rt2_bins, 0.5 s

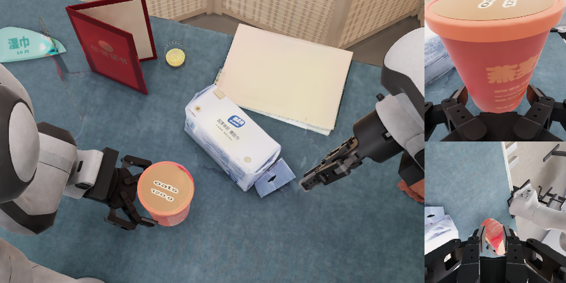R 297 -121 255, -44 58 -68, -68 28 68, 26. L 243 156 70, 3 -85 -53, -100 -4 1, 82. Camera 21 -9 1005, 37 9 -92, 22 -97 0

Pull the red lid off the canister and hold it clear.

0 119 157 117 156 171 101 176 112 102 102 128 127 123 75
